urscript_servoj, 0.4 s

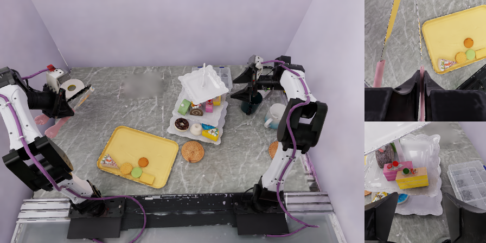R joints -12 111 92 -60 -76 -80, 414 -233 214, 25 94 -24, 97 -25 4, 75. L joints 33 89 94 -86 43 63, 279 376 257, 46 -52 -72, -60 -78 17, 5. Camera -192 7 941, 52 -3 -85, -3 -100 2
servoj([-0.2096, 1.9311, 1.6137, -1.0413, -1.3187, -1.3900]) # right
rq_move(44) # right
servoj([0.5773, 1.5567, 1.6354, -1.5066, 0.7566, 1.1027]) # left
rq_move(240) # left

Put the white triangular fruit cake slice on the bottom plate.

servoj([-0.2284, 1.5500, 1.4070, -1.3588, -1.0966, -1.4797]) # right
rq_move(126) # right
rq_move(255) # left
